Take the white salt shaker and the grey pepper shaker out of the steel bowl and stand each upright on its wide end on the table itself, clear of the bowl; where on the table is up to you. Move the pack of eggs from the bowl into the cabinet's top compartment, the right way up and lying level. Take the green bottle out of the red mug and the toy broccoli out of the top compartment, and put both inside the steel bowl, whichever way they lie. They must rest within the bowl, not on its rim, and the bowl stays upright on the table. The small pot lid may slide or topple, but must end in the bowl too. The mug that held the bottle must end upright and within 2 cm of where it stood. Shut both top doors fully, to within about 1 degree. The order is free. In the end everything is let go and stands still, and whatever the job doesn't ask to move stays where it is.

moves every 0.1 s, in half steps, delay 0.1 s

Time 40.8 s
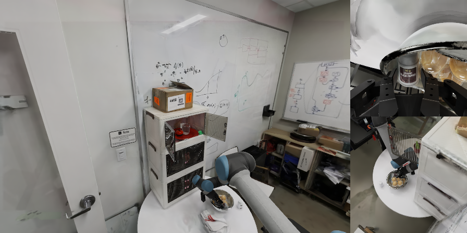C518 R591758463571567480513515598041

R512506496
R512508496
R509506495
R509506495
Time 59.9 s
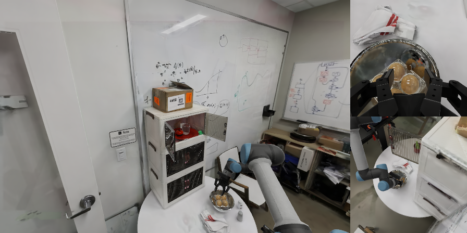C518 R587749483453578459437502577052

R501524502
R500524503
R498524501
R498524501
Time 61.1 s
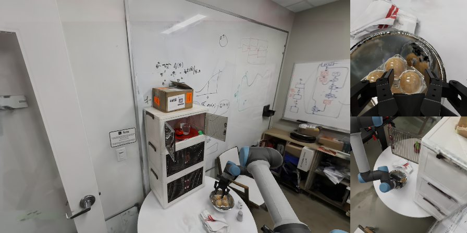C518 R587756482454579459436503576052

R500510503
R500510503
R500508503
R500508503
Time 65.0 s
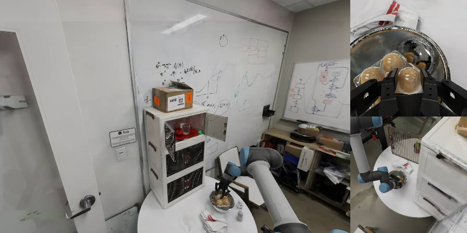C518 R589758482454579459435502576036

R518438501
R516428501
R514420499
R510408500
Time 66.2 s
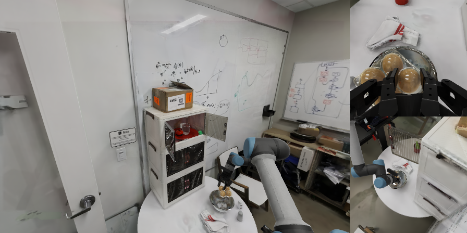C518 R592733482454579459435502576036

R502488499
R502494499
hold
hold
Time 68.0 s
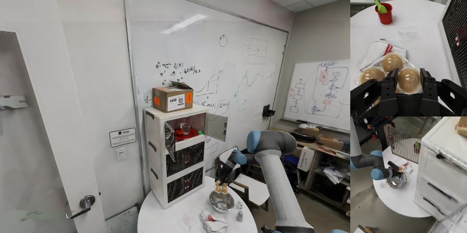C518 R582717479440574470451496587036

R404354471506548524490
R422382477505538519490
R416374474503540520490
R414368474504542522490
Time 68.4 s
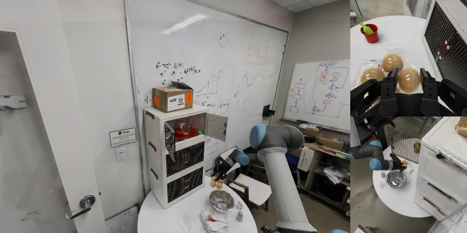C518 R572702476430569483468491594036

R404354471504548525490
R422380475503538520490
R418372473504540522490
R414366471504542522490
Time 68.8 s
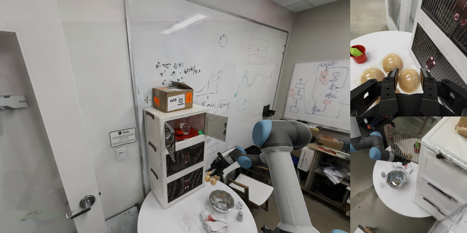C518 R562687474422563497486487598036

R404354468506546524490
R423380473505538519490
R418374470504540522490
R414368468504542522490
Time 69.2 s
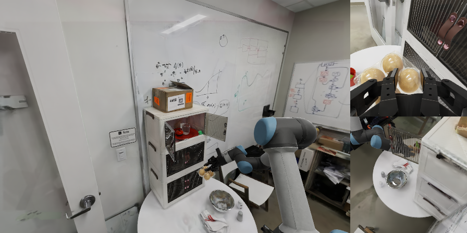C518 R552672471418556513505485599036

R406354467504546525490
R424380471503536520490
R421372473504538522490
R418366473506542524490
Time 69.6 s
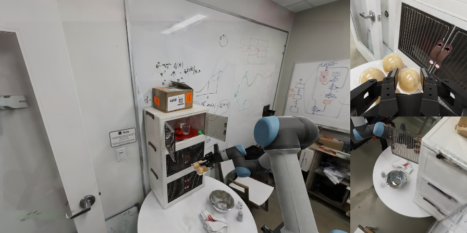C518 R542658468417549528523484596036

R412348482505546526490
R430376488504538522490
R429366494504538522490
R433356509504540522490
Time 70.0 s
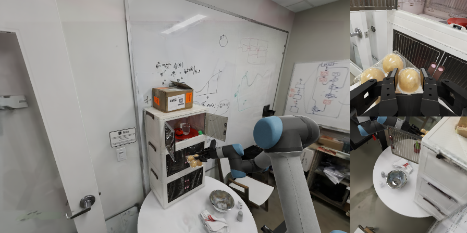C518 R533643466420541543541486590036

R432340523504542522490
R446368522505534519490
R450360537505534519490
R453352547505534519490
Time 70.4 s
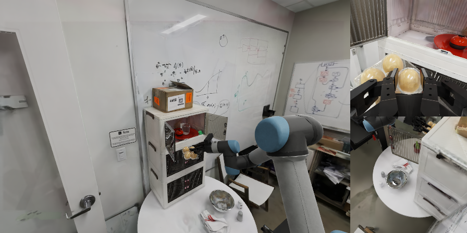C518 R525627468425534556556489582036

R451338558505536519490
R461368548505528516490
R461360551505530516490
R473396537504522512490
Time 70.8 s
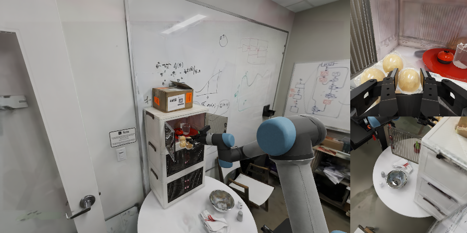C518 R520611474431528567568492573036

R481424525502516509490
R487452513502510506490
R492470506
R496480501
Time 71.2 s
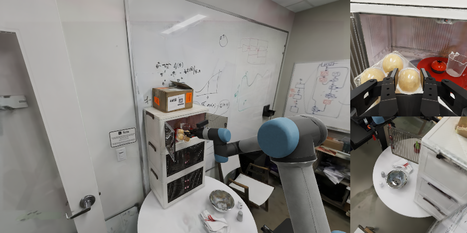C518 R518602478435525572573494568036

R496486498
R498490497
R498494497
hold
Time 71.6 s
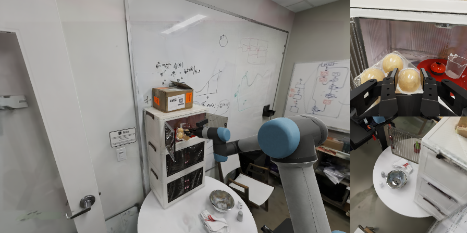C518 R517600478436524573574494567036

hold
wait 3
R493504511
R488506520
R481508530
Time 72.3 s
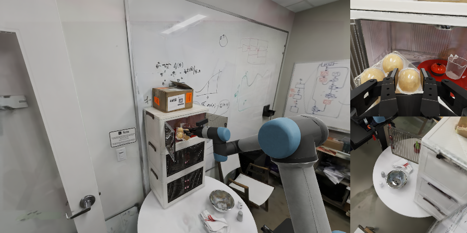C518 R517599478436524573574494567036

R481510530
R479512534
R477512536
R474514538
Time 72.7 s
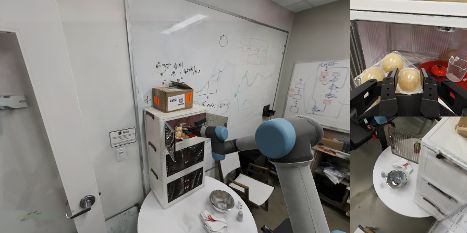C518 R515599482436523573574494567036

R477514533
R477514536
R475514537
R475514540
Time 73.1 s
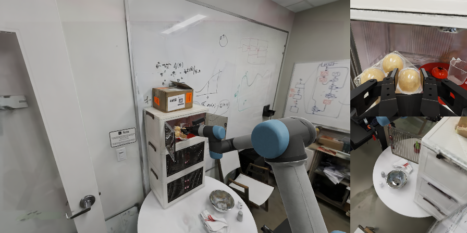C518 R512600486436523573574494567036

R477514536
R477514536
R475516537500500500490
R474516538
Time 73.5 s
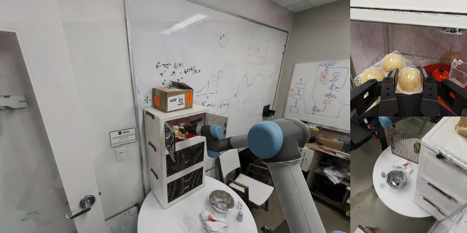C518 R509600490436523573574494567036

R476516534
R474516535
R475516537
R474516538
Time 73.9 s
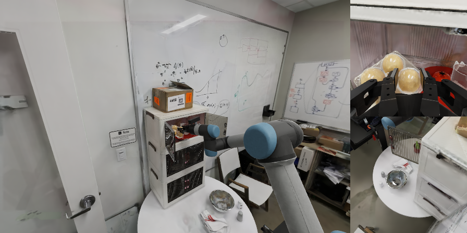C518 R506601494436523573574493567036

R476516534
R475518532500500500490
R472522532
R470524533
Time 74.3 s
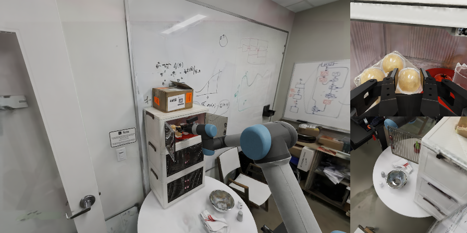C518 R504601498435523573574493567036

R472524529
R471526528500500503490
R471526528
R467528529
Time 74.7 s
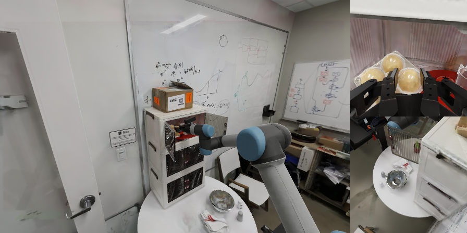C518 R500603501435522573574493567036

R471526525
R470528523
R468530525
R467532526
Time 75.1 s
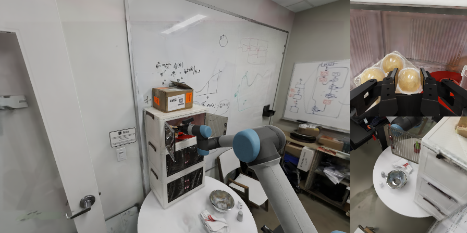C518 R497605504435521573574494567036

R472528522
R470530523
R470532523
R467534526
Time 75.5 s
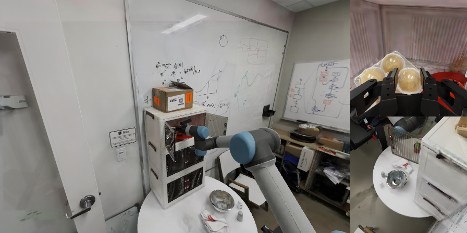C518 R493607506435521573574494567036

R472532522
R472534522
R472534522
R470536523
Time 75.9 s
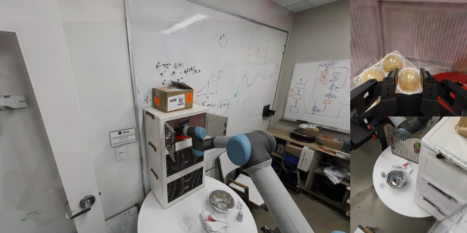C518 R490609509435521573574494567036

R472534522
R472534519498500497490
R475532517494500495490
R477532516492500493490
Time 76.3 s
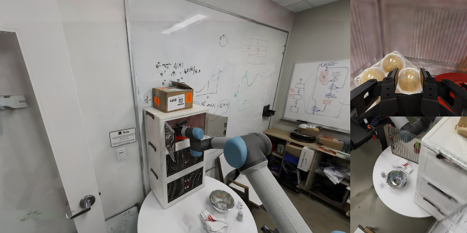C518 R486612511435521573574494567036

R479530516492500493490
R481530515492500493490
R483528514492500493490
R486524511494500495490
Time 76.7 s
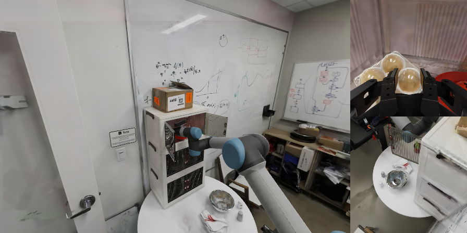C518 R484614513435525572573494568036

R489524509492502493490
R489524509490502490490
R491526507489500489490
R491526507486500488490
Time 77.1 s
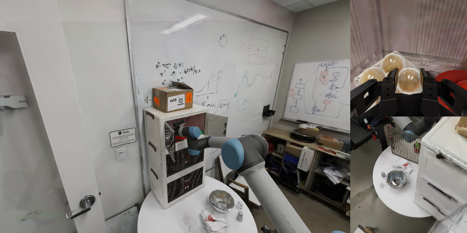C518 R482615514436529572573494568036

R492524506486500488490
R492520506487500490490
R494516505490500490490
R494512505491500492490
